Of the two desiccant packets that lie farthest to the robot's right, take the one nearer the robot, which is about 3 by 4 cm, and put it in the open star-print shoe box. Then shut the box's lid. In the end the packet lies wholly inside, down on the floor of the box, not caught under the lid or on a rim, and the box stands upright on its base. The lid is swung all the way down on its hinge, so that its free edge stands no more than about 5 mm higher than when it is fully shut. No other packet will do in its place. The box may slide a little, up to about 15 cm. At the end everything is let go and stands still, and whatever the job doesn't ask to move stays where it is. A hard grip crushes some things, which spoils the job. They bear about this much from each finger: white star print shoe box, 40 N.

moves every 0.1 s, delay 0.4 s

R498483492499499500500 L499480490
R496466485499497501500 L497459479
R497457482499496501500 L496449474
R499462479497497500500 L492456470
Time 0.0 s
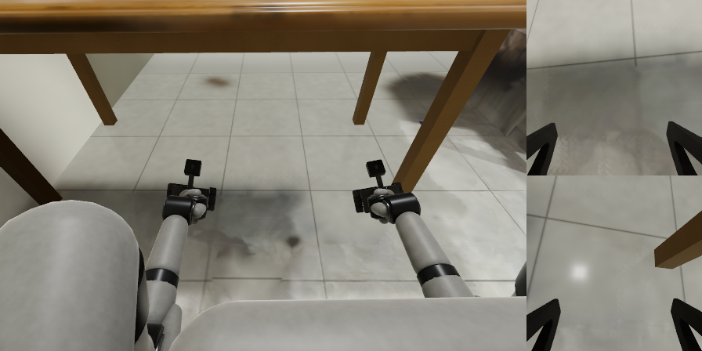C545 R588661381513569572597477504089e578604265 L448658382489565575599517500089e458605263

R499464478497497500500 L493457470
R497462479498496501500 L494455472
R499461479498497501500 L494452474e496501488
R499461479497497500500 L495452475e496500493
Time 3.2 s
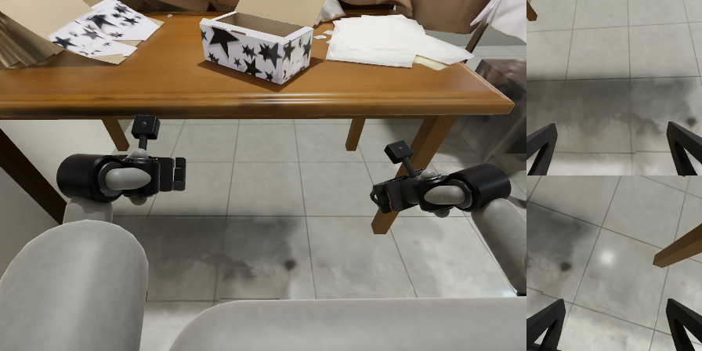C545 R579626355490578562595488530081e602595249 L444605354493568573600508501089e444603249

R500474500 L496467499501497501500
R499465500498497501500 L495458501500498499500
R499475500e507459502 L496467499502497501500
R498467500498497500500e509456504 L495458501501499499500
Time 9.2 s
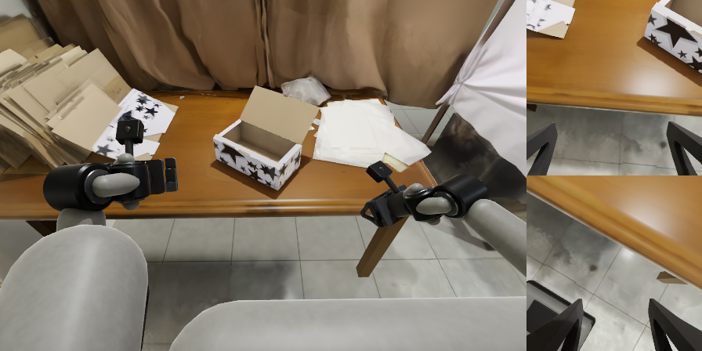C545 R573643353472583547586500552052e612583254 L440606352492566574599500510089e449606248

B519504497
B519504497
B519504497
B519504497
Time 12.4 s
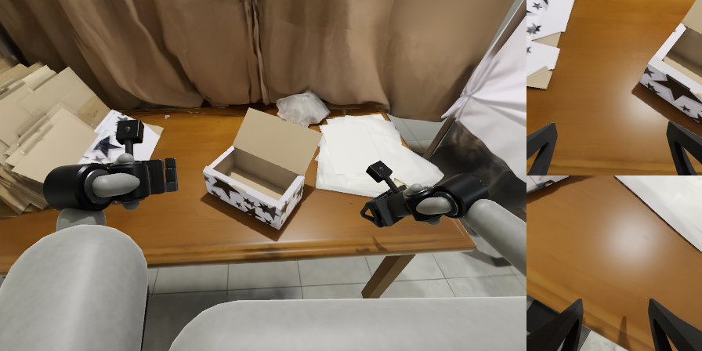C545 R573643353472583547586500552052e612583254 L440606351492567574599500510089e449606248

B519504497
B519503497
B519503497
B519503498
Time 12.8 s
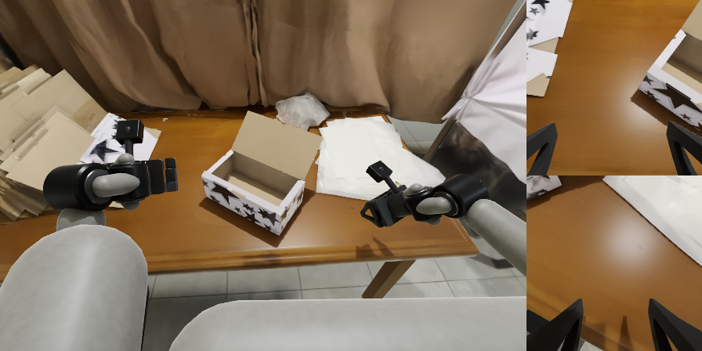C545 R573643353472583547586500552052e612583254 L440606351492567574599500510089e449606248

B519504498
B519504497
B519504497
B519504497
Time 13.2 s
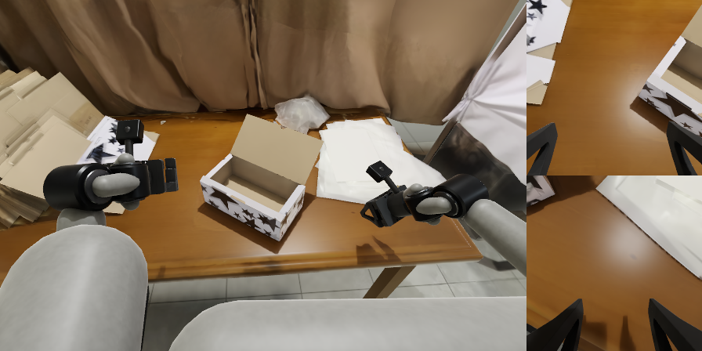C545 R573643353472583547586500552052e612583254 L440606351492567574599500510089e449606248

B519503497
B519503497
B519503497
B519504497
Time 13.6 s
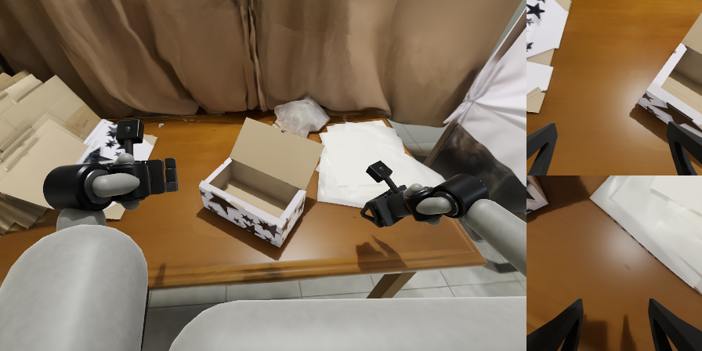C545 R573643353472583547586500552052e612583254 L440606352492567574599500510089e449606248

B519504498
B519504498
B519504497
B519504497
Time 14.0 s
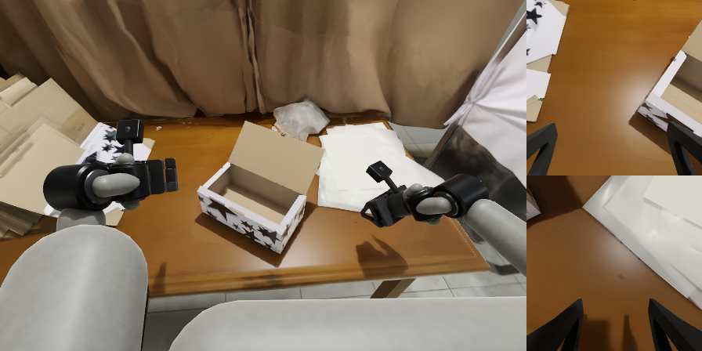C545 R573643353472583547586500552052e612583254 L440606351492567574599500510089e449606248

B519504497
B519503497
B519503498
B519503498
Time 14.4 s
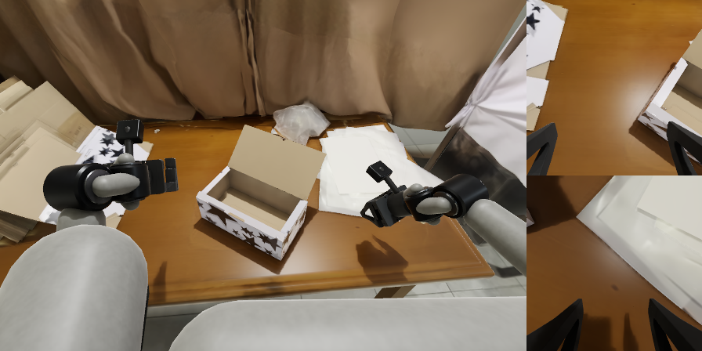C545 R573643353472583547586500552052e612583254 L440606352492567574599500510089e449606248

B519503497
B519504497
B519504497
B519504497
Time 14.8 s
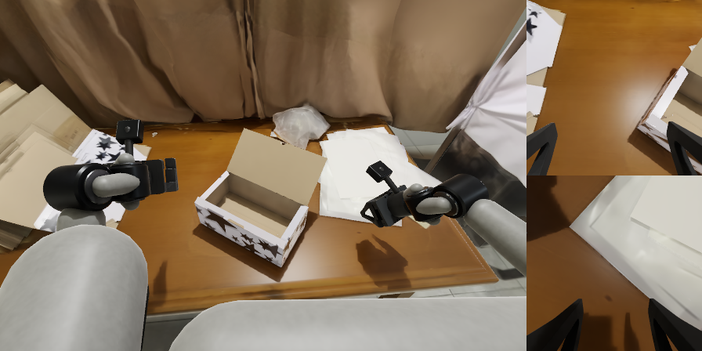C545 R573643353472583547586500552052e612583254 L440606351492566574599500510089e449606248

B519504497
B519503497
B519503497
B519503497
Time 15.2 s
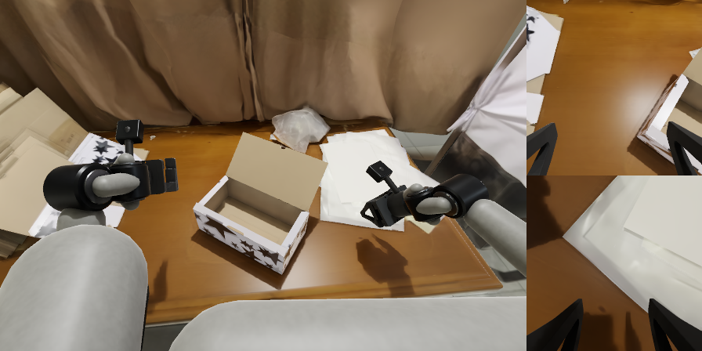C545 R573643353472583547586500552052e612583254 L440606351492566574599500510089e449606248

B518503497
B519504498
B519504498
B519504497
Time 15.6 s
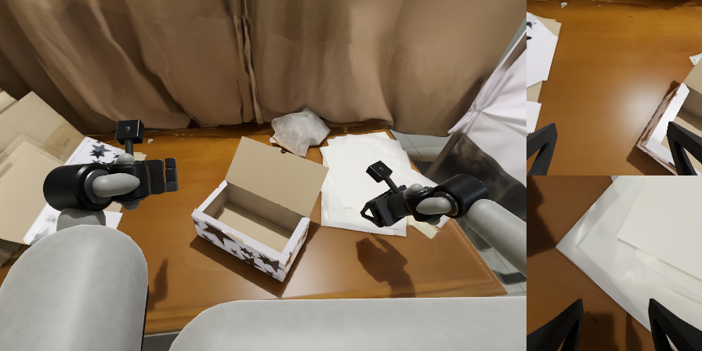C545 R573643353472583547586500552052e612583254 L440606352492566574599500510089e449606248

B519504497
B519503497
B519503497
B519503497
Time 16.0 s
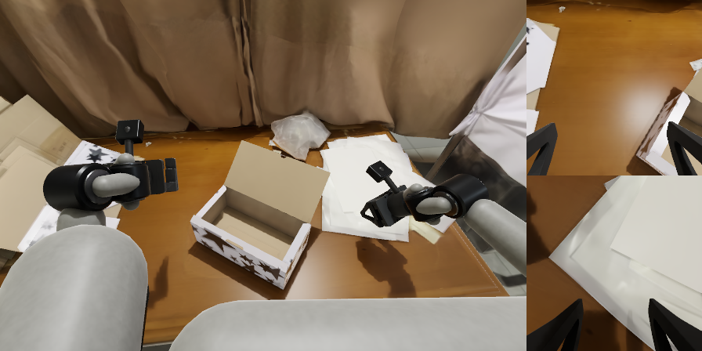C545 R573643353472583547586500552052e612583254 L440606351492566574599500510089e449606248

B519503497
B519504497
B519504498
B519504498
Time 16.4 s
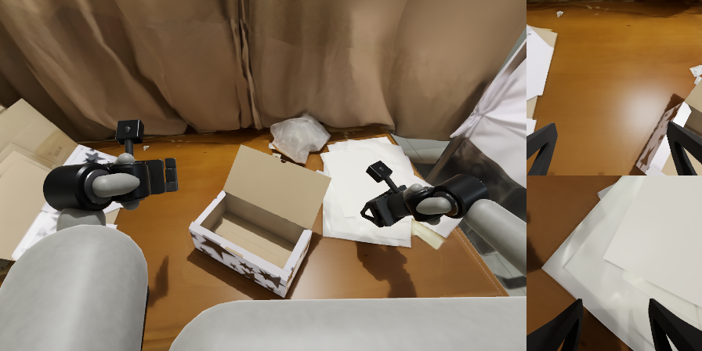C545 R573643353472583547586500552052e612583254 L440606352492566574599500510089e449606248

B519503497
B519503497
B518503497
B519503497
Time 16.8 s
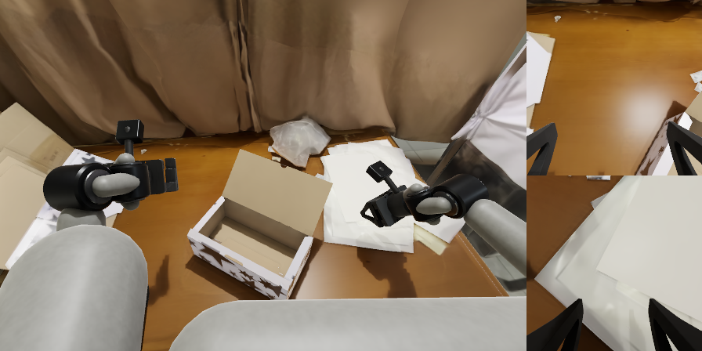C545 R573643353472583547586500552052e612583254 L440606351492566574599500510089e449606248

B519503497
B519503497
B519503498
B519503498
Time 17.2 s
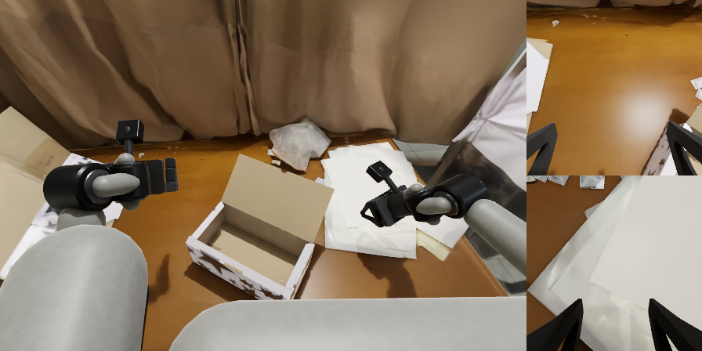C545 R573643353472583547586500552052e612583254 L440606352492566574599500510089e449606248

B519503497
B519503497
B519503497
B519503497
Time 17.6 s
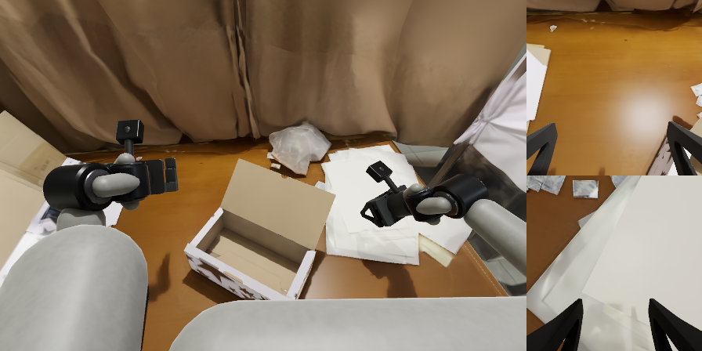C545 R573643353472583547586500552052e612583254 L440606352492566574599500510089e449606248

B519503497
B514502498
B509502499
hold
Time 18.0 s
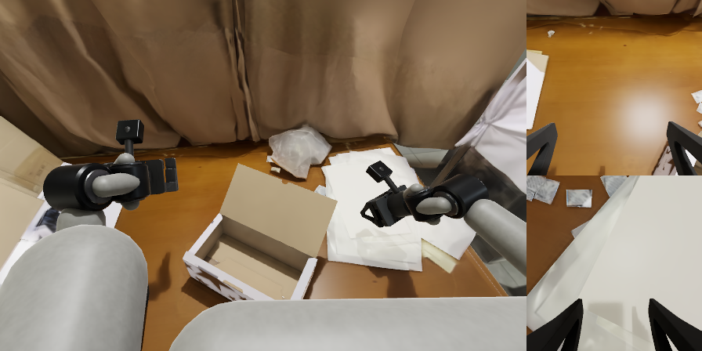C545 R573643353472583547586500552052e612583254 L440606351492566574599500510089e449606248

hold
hold
hold
R489505508497500498500
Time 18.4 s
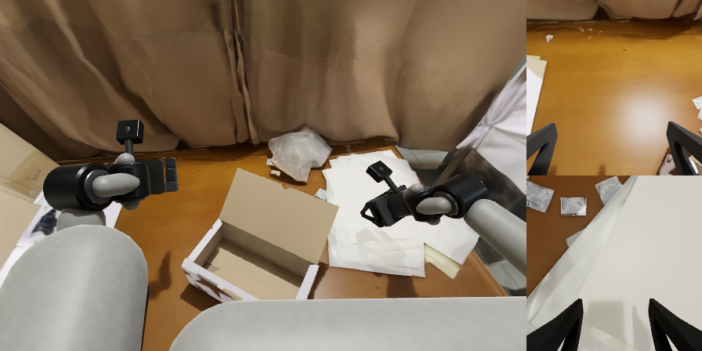C545 R573643353472583547586500552052e611583255 L440606352492566574599500510089e449606248

R477510515493500497500
R472506520494500497500
R475500526496501496500
R475505524494501494500
R473508519494500496500
R472506521495500496500
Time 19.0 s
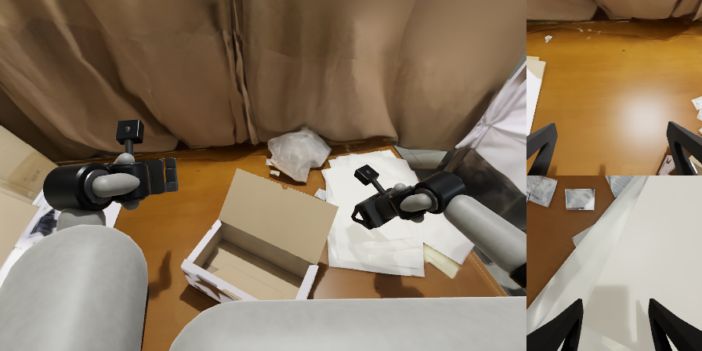C545 R566648355473587540585502552052e607585261 L440606352492566574599500510089e449606248

R475507522494500495500
R474506520493500495500
R474504517495500497500
R481504514496500498500
